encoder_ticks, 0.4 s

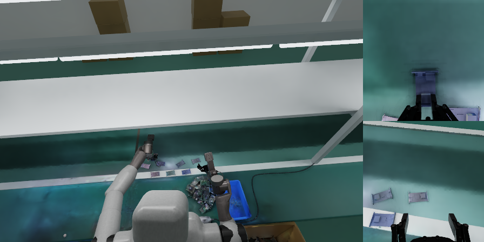R joints -7 13 1 -125 6 60 7, 471 -230 129, 81 13 -57, 16 -99 0, 70. L joints -63 9 59 -41 -98 61 47, 616 140 12, 29 -2 -96, -7 -100 0, 15. Camera -121 -63 1201, 68 -3 -73, -7 -100 -3
1967,2202,2059,627,2122,2735,2130,70,1334,2150,2720,1579,938,2738,2586,15

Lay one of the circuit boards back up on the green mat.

1967,2202,2059,627,2122,2735,2130,70,1316,2171,2708,1526,841,2756,2684,0
